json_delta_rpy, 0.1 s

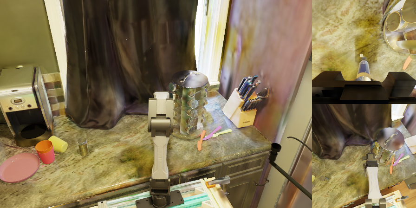R 280 -97 90, 13 -1 -99, -15 -99 -1, 41. Camera -654 214 955, 80 -24 -55, -29 -96 0

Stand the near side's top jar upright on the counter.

{"arm": {"grip": 0.00}}
